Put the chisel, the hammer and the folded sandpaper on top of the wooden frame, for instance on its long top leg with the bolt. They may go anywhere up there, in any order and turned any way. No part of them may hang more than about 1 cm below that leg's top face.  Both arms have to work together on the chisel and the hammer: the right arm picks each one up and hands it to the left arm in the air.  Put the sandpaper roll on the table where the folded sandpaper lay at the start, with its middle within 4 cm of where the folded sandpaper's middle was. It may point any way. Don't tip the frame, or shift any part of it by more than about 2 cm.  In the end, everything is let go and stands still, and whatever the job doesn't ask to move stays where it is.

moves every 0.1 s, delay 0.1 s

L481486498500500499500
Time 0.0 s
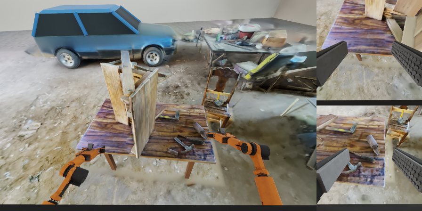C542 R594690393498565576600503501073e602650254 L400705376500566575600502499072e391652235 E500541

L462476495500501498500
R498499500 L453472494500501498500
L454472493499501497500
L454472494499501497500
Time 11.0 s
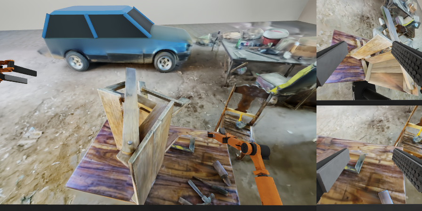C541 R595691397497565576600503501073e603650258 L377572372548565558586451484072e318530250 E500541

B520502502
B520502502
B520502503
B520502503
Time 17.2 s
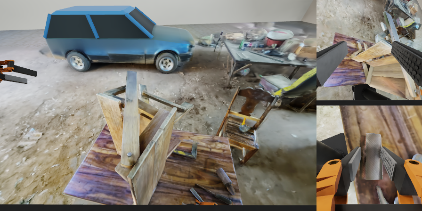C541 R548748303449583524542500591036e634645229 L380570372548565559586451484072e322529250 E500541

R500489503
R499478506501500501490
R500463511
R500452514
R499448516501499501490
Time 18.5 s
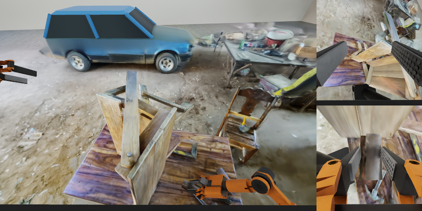C541 R545689318445580524541501591036e641641243 L380570372548565559586451484072e322529250 E500541

R498447516502500501490
R498447517
R498447516501500501490
R497446516
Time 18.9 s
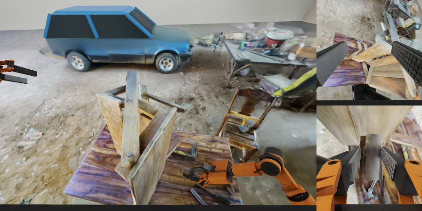C541 R545667325444579526542500591037e640639259 L380570372548565559586451484072e322529250 E500541

R497446516501499502490
R497445516
R497446516502500501490e482487548
R497446516e480484549
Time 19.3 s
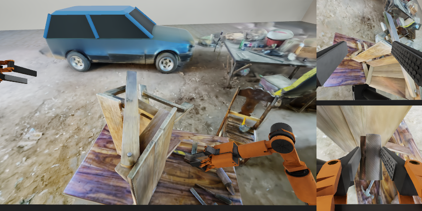C541 R544644331442577526541500591037e635634279 L380570372548565559586451484072e322529250 E500541

R497445516501500502490
R497445516
R497446516501499502490
R497445516
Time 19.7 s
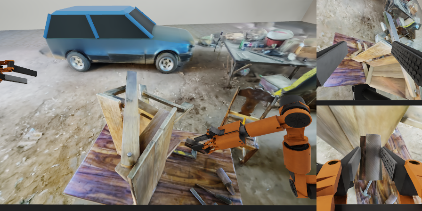C541 R542622337440576527541500591036e627624299 L380570372548565559586451484072e322529250 E500541

R497445515502500501490
R497445515
R497446515501499501490
R498468509e483479519
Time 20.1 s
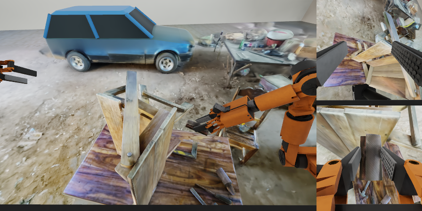C541 R541599344439575527541500591036e621611314 L380570372548565559586451484072e322529250 E500541

R499491502e489497505
hold
hold
hold
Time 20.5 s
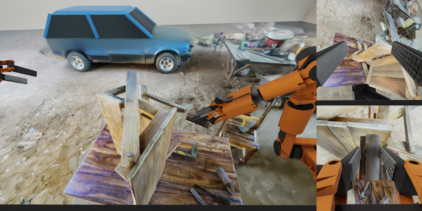C541 R541596345439574528541500591037e614606318 L380570372548565559586451484072e322529250 E500541

hold
R495499502e495501500
R483497507500500501490e482501503
R468496513500499502490e465502505
R453496515499498502490e450501506
R440497514498497501490e437499505
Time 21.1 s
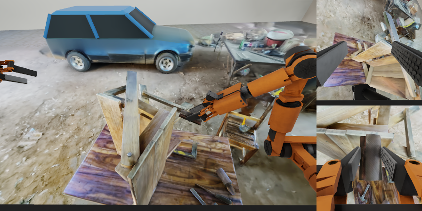C541 R526595350437573526539501592037e599606319 L380571372548565559586451484072e322529250 E500541

R432500510498496500490e428497500
R427503503498495498490e424495494
R425507494498494495490e424491489
R429509486498494494490e428489484
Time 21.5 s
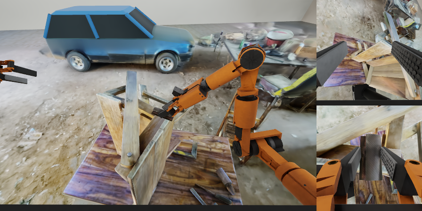C541 R496598351439577519532502595037e571604316 L380571372548565559586451484072e322529250 E500541

R437509481499494493490e436490480
R447509479499494493490e447490480
R461507480500495494490e461492482
R477504487500497497490e477495488
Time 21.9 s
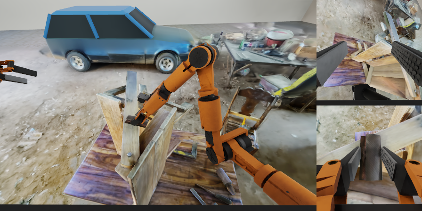C541 R478601344445582514526501597037e553601311 L380571372548565559586451484072e322529250 E500541

R491501494e492498495
hold
hold
hold
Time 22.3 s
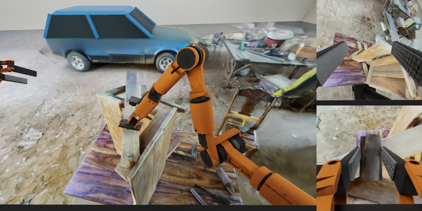C541 R475601342445583514524500597037e549601309 L380571372548565559586451484072e322529250 E500541

hold
R500502501
R499504501
R499505500
R499505500e509501506
R499504500e511500508
R500505501
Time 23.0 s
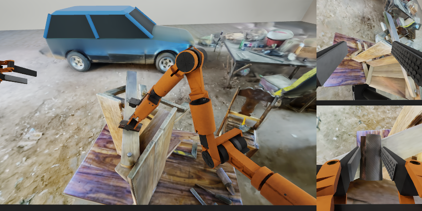C541 R475603342445583513525501597038e550602309 L380571372548565559586451484072e322529250 E500541

R499505501
R499503500
R499503500
R500505500500499499490e508501505
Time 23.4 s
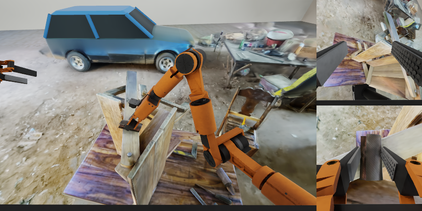C541 R474604343445583514525500597038e552602310 L380571372548565559586451484072e322529250 E500541

R500505500e510501506
R500504501
R500505500
R500504500
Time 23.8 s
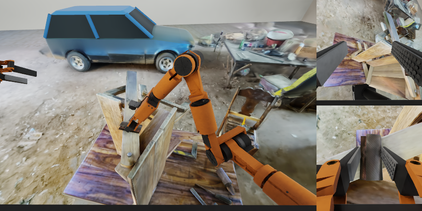C541 R474606343445583513524500597038e554603311 L380571372548565559586451484072e322529250 E500541

R500504500
R500504500
R500500500
R500500500
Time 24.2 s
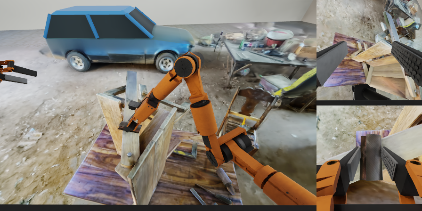C541 R474607343445582514523500597038e554603311 L380571372548565559586451484072e322529250 E500541

R500501500
R501499499
R501498499
hold
hold
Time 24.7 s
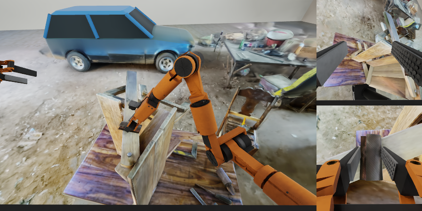C541 R474606343445583514524500597038e554603311 L380571372548565559586451484072e322529250 E500541

hold
R500501500500500500514
R500500500500500500513
R500500500500500500511
R500500500500500500505
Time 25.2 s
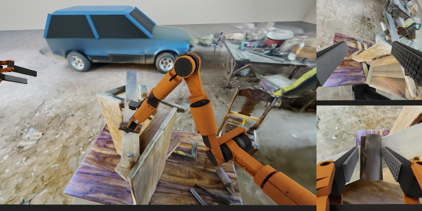C541 R474607343445583513524500597048e554603311 L380571372548565559586451484072e322529250 E500541

hold
hold
hold
R511486505501500503524
R521472509501500505524
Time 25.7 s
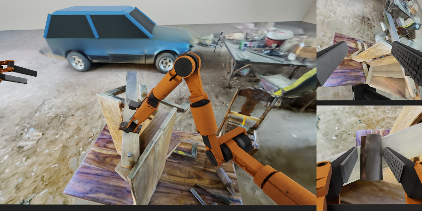C541 R477604344444582514524500597061e557602313 L380571372548565559586451485072e322529250 E500541

R530470514502500507517
R534472515502500508500
R536473516502501509500
R536474516502500509500
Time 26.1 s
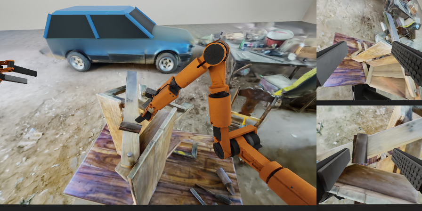C541 R489592349435575516524500597071e564601317 L380571372548565559586451484072e322529250 E500541

R537475516502500509500e530499511
R537474516502500509500e529498510
R537474517503500508500
R536474517502501509500
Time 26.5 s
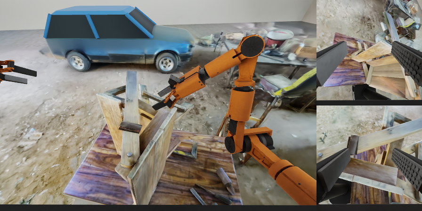C541 R504582356426565518523500597071e575601320 L380571372548565559586451484072e322529250 E500541

R536474516502501509500
R537474516502500509500
R522485509501500505500
R506496503
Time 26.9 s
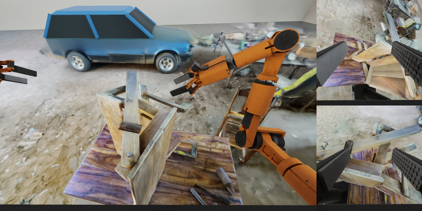C541 R518572362419555520524500597071e583599323 L380571372548565559586451484072e322529250 E500541

hold
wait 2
R505510500e505508497
R519536500500502498500e518528487
R536566496498504496500e532549473
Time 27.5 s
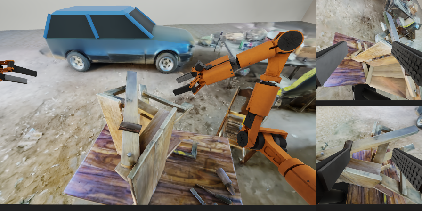C541 R521578362420556521525499597071e588605319 L380571372548565559586451485072e322529250 E500541

R545585487497504494500e541560459
R545589477497503492500e543559451
R538577473497502492500e538547452
R524549479498501494500e525528467
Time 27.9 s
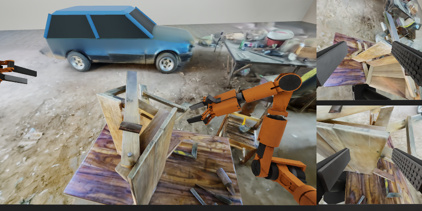C541 R539613354427565522529500596071e601624305 L380571372548565559586451484072e322529250 E500541

R510519490e510511486
R502503498
hold
hold
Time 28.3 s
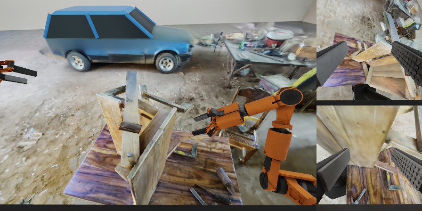C541 R541618351429567522529500596071e606630299 L380571372548565559586451484072e322528250 E500541

hold
L498499501500499500500e501498500
L492498504499497502500e503493501
L485497508499494505500e505486503
L479495512499492508500e508480505
L477491517499491510500e512475509
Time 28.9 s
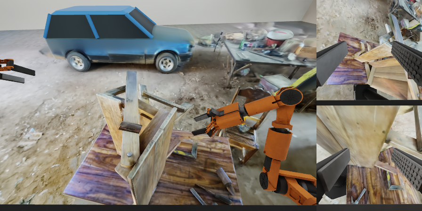C541 R541618351429567522529500596071e606630299 L375570375539569561589456493072e325523252 E500541

L478487522499490512500e516471515
L484484526500489514500e520469521
L494480531501490514500e524468527
L508477537502492514500e529470535
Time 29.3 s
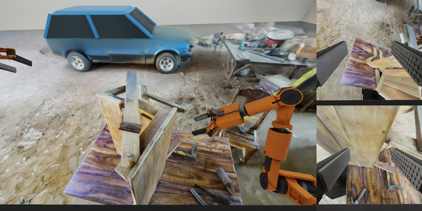C541 R541618351429567522529500596071e606630299 L368562386516574566596473508072e333512260 E500541

L527478543504494513500e534473543
L548483546505497511500e538479549
L570489547506500508500e542486555
L592498546506503505500e546496560
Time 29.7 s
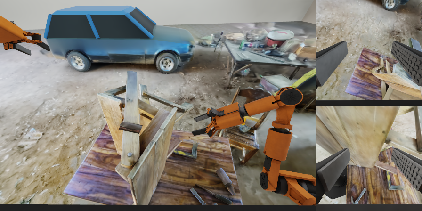C541 R541618351429567522529500596071e606630299 L386553406500570572598486514072e348504280 E500541

L612508540506506501500e550506563
L628518530505509496500e552516563
L638526517503511492500e553526561
L643532502500511487500e554536557
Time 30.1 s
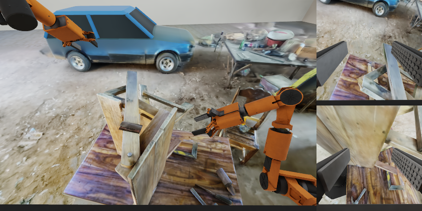C541 R541618351429567522530500596071e606630299 L438558419512563577598479502072e369509304 E500541

L643535488498510484500e554543551
L637534476496510481500e553548544
L627530466494509479500e550551536
L613524460491507479500e547552528
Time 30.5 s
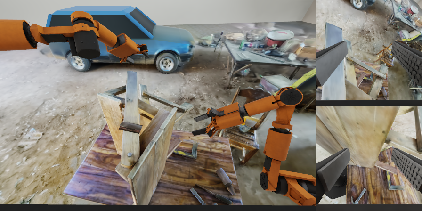C541 R541618351429567522530500596071e606630299 L495570411539559570587452492072e391527323 E500541

L599518458490506480500e544550521
L582513460490505481500e538546514
L566508464490504483500e532540509
L550504471491502486500e526533505
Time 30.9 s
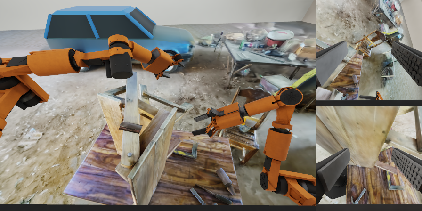C541 R541618351429567522529500596071e606630299 L531575394560554559569428495072e406545330 E500541

L535502479493501490500e520524502
L520501488496501495500e511513501
L507500495e504505500
hold
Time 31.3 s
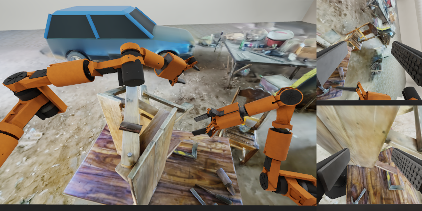C541 R541618351429567522529500596071e606630299 L541576389566552554562422500072e412552332 E500541

hold
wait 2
R500504502e502502497
R501516506499500501500e506507490
R504531512498500502500e511513481
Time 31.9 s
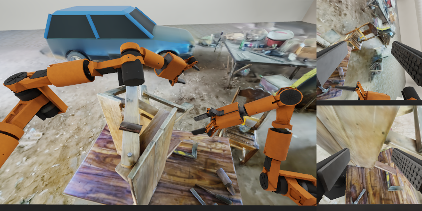C541 R541619353428566522529500596071e608632296 L541576389566552554562422500072e412553332 E500541

R508550516496501503500e516518471
R514569518496503502500e520521463
R523588516496505500500e524521455
R534606510495506497500e526519450
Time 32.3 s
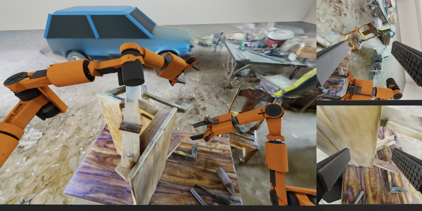C541 R547647361427565521532504595071e615639282 L541576389566552554562422500072e412553332 E500541

R545621499495507495500e528516447
R557631484495507492500e528513443
R569635466495507488500e528508443
R577631450495506485500e526503444
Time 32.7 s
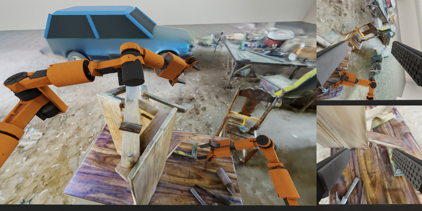C541 R570701356438575524541505591071e626644260 L541576389566552554562422500072e412553332 E500541

R582620437495504483500e524499449
R580602432495502484500e521496456
R570580434495500486500e518494464
R555555446496500488500e513495474
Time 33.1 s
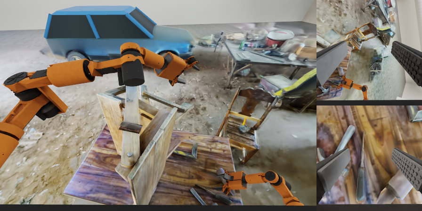C541 R603745329458588520544501590071e635644242 L541576389566552554562422500072e412553332 E500541

R533531467498500493500e507496484
R512511487e503499494
R502501498
hold
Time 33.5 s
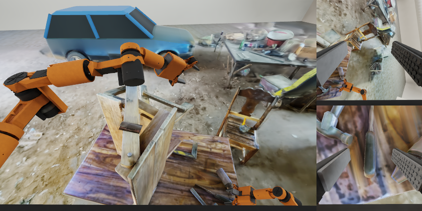C541 R611753321463591518544500590071e637643236 L541576389566552554562422500072e412553332 E500541

hold
hold
R499515499499502500486
R498530498499503500486
R497523499500502500490
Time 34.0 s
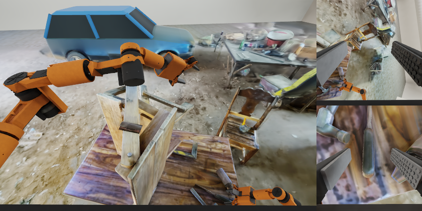C541 R611759320464591518546500589057e636644237 L541576389566552554562422500072e412553332 E500541

R498510501
R499505501
R500503500500500500460
R500501500500500500460
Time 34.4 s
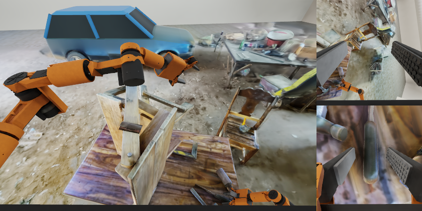C541 R611762320464591519547500588046e634645239 L541576389566552554562422500072e412553332 E500541

R500500500500500500460
R500499501500500500473
R500499501500500500474
R500500500500500500474
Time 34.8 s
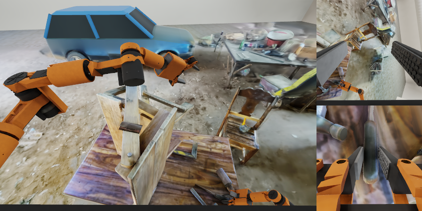C541 R611762320464591519547500588027e634645239 L541576389566552554562422500072e412553332 E500541

R500491500
R500480500
R501467500
R501458500
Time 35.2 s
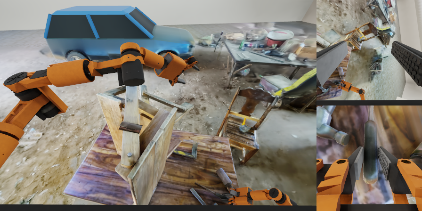C541 R610754321464591519547500588027e636644237 L541576389566552554562422500072e412553332 E500541

R502475499
R502494498
hold
hold
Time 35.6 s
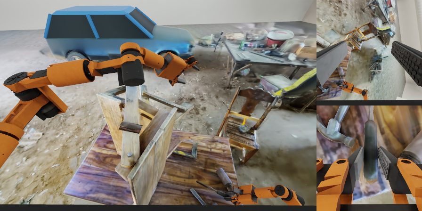C541 R611748321464591519547500589027e640642234 L541576389566552554562422500072e412553332 E500541

hold
R498491503497502502490
R496483507494504504490
R495471513490506506490
R493462515487507508490
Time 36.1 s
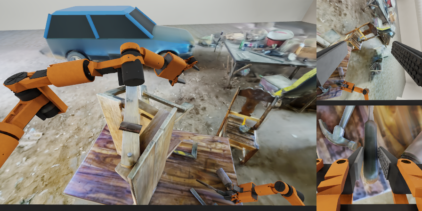C541 R609741322460591512552512585027e640641239 L541576389566552554562422500072e412553332 E500541

R493458518488507508490
R493458517488507509490
R493458517488507510490
R492458517488508510490
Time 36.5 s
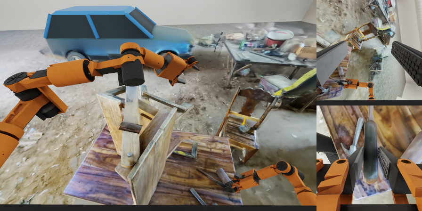C541 R605722329447585499558538572027e642639255 L541576389566552554562422500072e412553332 E500541

R492458517488508510490
R492458517488507511490
R492458517489507512490
R492458517489508512490
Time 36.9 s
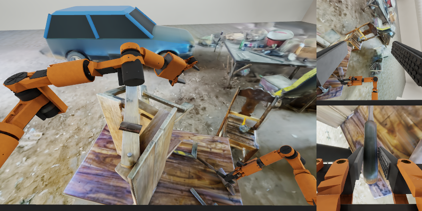C541 R602707335435575492558557559027e642636266 L541576389566552554562422500072e412553332 E500541

R492458517489508512490
R492457517490507512490
R492457517491507512490
R492457517491508513490
